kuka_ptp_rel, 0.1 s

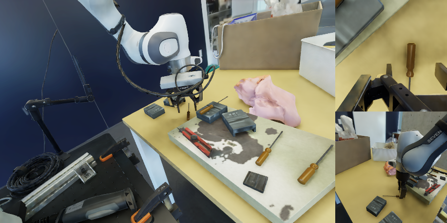R joints 14 42 -3 -105 5 146 -41, 627 120 34, 0 0 -100, -74 67 0, 64. Camera 294 -361 377, 39 78 -49, 81 -55 -22

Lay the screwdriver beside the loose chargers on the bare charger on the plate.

PTP_REL {A1 -0.04, A2 0.29, A3 0.08, A4 0.14, A5 -0.14, A6 0.14, A7 -0.18}
GRIP(36.1)
